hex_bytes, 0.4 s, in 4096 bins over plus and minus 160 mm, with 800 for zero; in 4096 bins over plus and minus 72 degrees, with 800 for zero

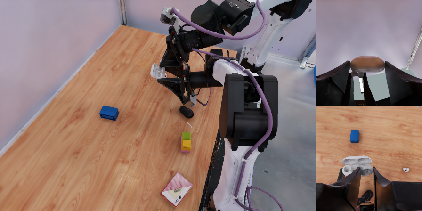R 19 444 529, -87 46 17, 20 1 98, 26. L 18 488 507, -96 24 12, -13 -4 -99, 68. Camera 700, 0 79 61, 100 0 0

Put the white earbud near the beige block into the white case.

7D97F882F7FE804808C4C8008008008008008006F8
